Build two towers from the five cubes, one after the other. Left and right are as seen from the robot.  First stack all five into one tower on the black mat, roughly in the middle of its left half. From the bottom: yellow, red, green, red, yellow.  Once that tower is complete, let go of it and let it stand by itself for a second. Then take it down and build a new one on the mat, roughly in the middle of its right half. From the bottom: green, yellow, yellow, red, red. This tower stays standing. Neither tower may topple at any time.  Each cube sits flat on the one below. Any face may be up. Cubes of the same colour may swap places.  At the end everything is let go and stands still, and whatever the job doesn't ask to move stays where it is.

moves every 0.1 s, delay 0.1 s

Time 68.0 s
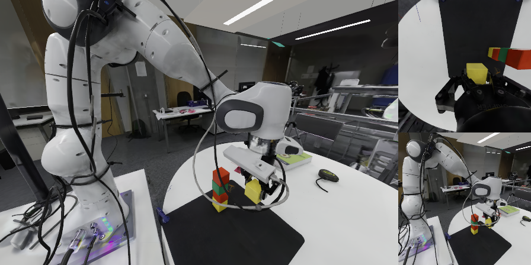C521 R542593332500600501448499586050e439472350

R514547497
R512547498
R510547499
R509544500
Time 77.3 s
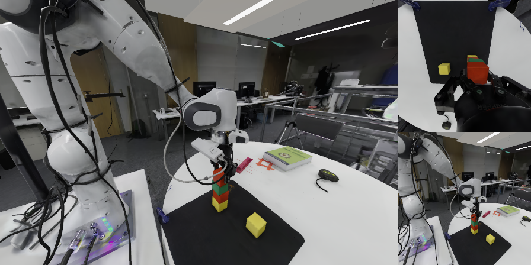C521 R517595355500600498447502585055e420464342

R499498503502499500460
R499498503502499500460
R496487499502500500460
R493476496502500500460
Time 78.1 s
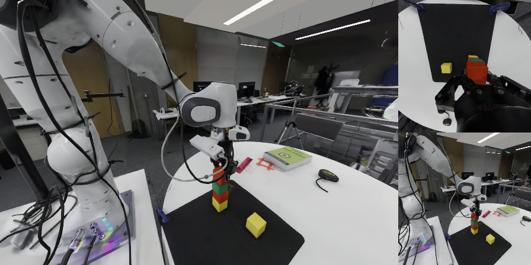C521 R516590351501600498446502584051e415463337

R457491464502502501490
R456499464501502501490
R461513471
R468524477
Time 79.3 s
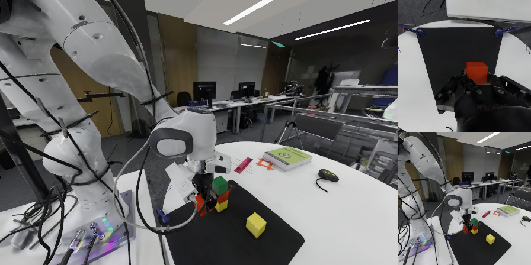C521 R498607334500600500448500586051e412463332

R501540498
R500539496
R500528495
R501523496
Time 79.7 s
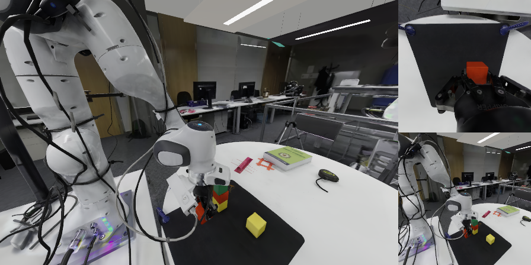C521 R497617334500600501449499586051e423465341

R503519499
R504517501
R504516500
R503515498
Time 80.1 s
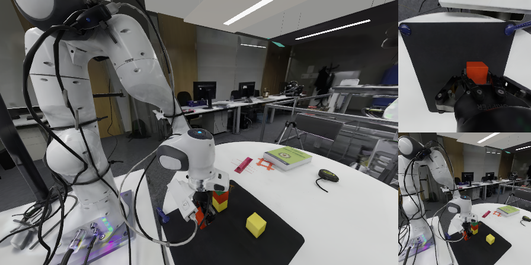C521 R497623334500600500448500585051e429467347

R503513498
R503512498
R503512499
R503510499
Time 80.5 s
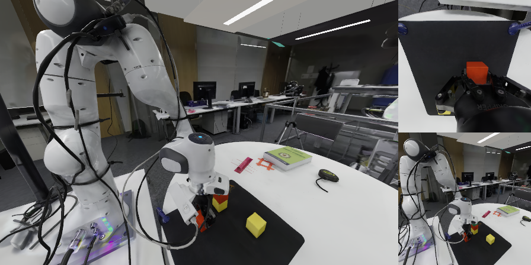C521 R497626333500600499448501585051e433469350

R503507499
R503505500
R503503500
R503502501
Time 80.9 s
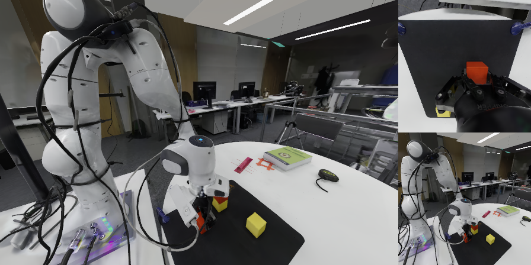C521 R497628333500600499448501585051e436470351

R503501501
R502501500
hold
hold
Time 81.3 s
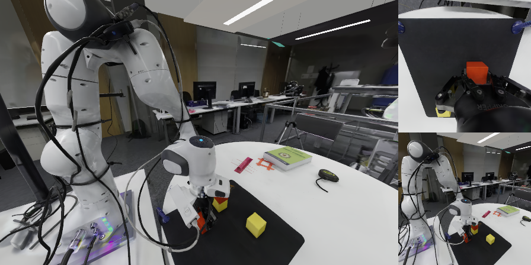C521 R498628333500600500448500585051e436470351

hold
hold
hold
R501505500
R503509500
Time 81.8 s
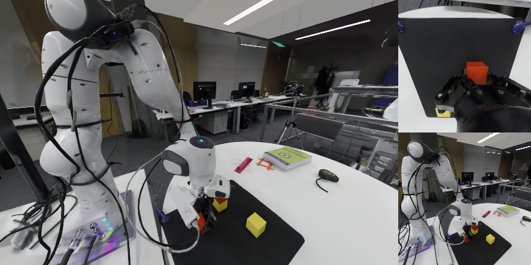C521 R498629333500600500448500585051e437471351

R503512500
R502513499
R501511498499500500518
R501507498500500500518
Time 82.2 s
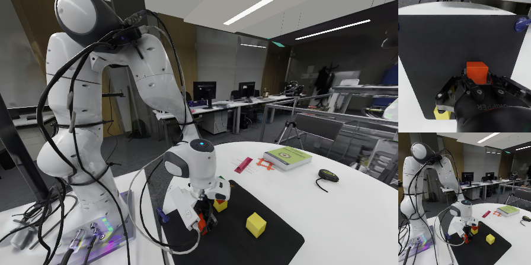C521 R498631334500600500448500585051e439472352

R501503498500500500536
R502500499500500500530
R501486499500500500521
R501473500500500500512
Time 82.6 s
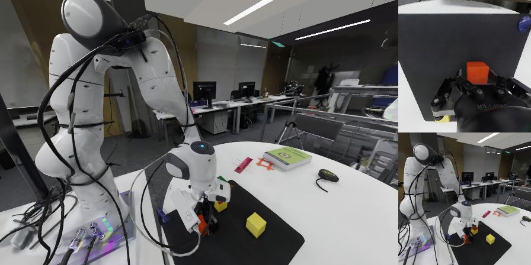C521 R499633333500600500448500585079e440473352

R500451501
R496433508
R493421517504502501500
R489416524506503501500e403474416
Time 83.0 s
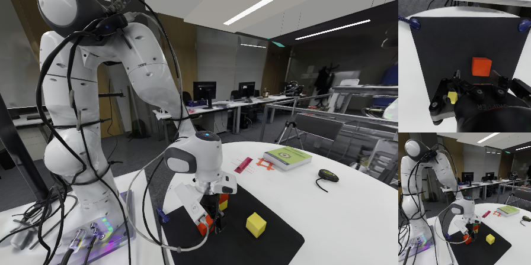C521 R504622330501600495446505584087e432469348

R494419533506504501500
R501423539506504501500
R510444540503503501500
R513465538500503502500
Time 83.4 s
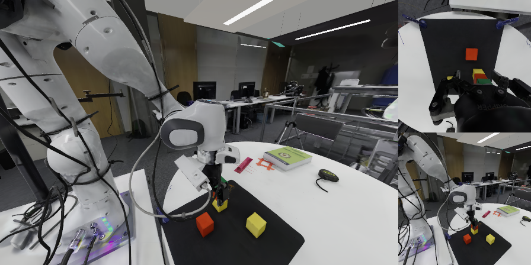C521 R506599339502600501447500585087e412463332

R513483533498503503500
R510494528497503504500
R506499518497503505500
R505504513497503505500
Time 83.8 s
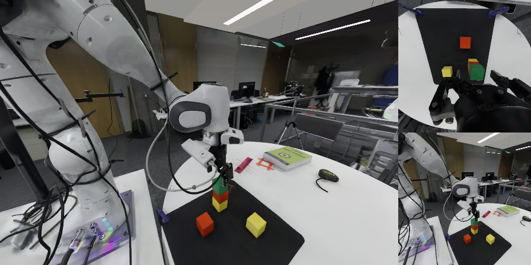C521 R512591349504600502447500585087e410463331

R504507510498503504500
R503508510498503504500
R503508509498502504500
R503508509498502503500
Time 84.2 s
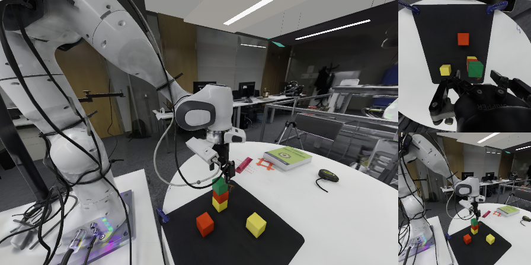C521 R514592352502600502448500586087e414463335

R503507508498502503500
R502507508498501502500
R503507507
R502506506
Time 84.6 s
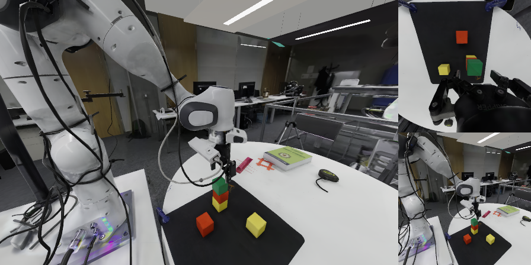C521 R516593355501600501449500586087e417463338

R501504504
R500503502
R499503501
R499502501
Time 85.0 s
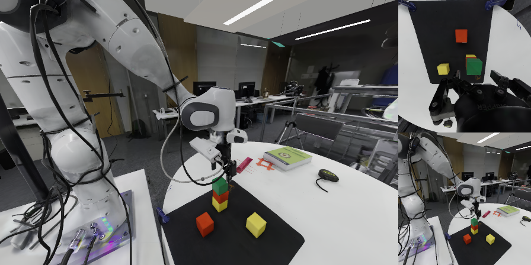C521 R516594356501600501449500586087e418464340

R499502501
R499502501
hold
hold
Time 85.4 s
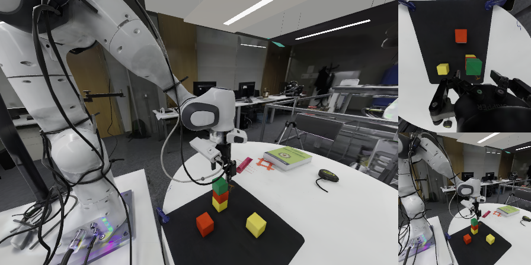C521 R516595356501600500449500586087e418464340

hold
hold
hold
hold
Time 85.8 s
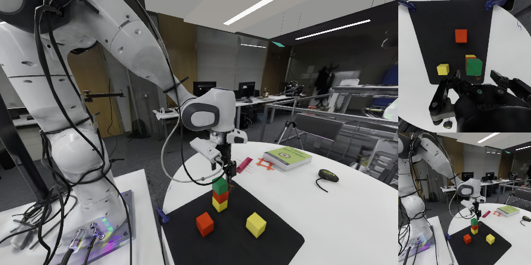C521 R516595356500600500449500586087e419464341

hold
R500508501
R501515502
R501528501
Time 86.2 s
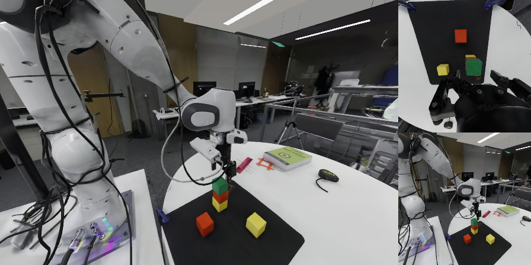C521 R516595356500600500450500587087e419464341

R502537500
R502536498499498500492
R501532497499498500492
R501521498499498499480
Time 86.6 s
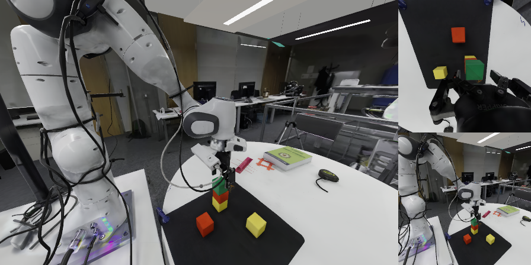C521 R516604357499600500452499588082e424465347

R502512499500497499487
R502505500500497498478
R502501501501497498488
R502500501501497498473
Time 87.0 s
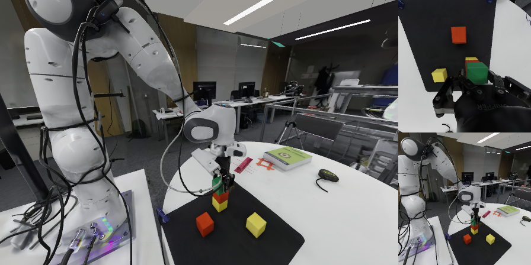C521 R516607356499600499452500588061e427467351

R501499501501497499483
R500499501501498499460
R499499500501498500460
R501488497501499500460
